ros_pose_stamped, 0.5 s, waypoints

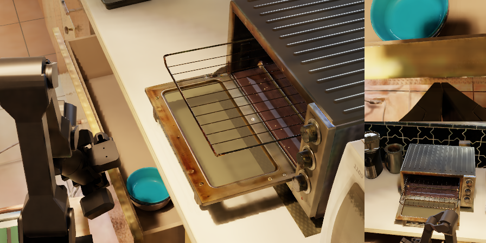R 112 241 -56, 46 28 -85, 11 -96 -26, 0. Camera 73 -652 902, 17 73 -67, 97 -23 0
pose: {position: {x: 0.1124, y: 0.2412, z: -0.0565}, orientation: {x: -0.960, y: -0.024, z: -0.241, w: 0.140}}
gripper: {position: 0.0000}

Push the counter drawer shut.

pose: {position: {x: 0.1428, y: 0.2449, z: -0.0563}, orientation: {x: -0.955, y: -0.020, z: -0.261, w: 0.140}}
